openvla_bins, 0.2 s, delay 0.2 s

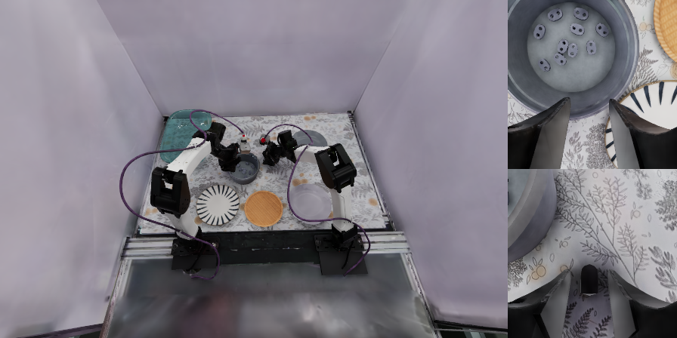R 58 -53 1103, -75 7 66, 36 -80 48, 39. L -93 -13 963, 57 34 74, 19 83 -53, 40. Camera 941, -2 -51 -86

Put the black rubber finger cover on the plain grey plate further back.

128 128 128 129 128 128 108 128 127 128 128 127 129 114
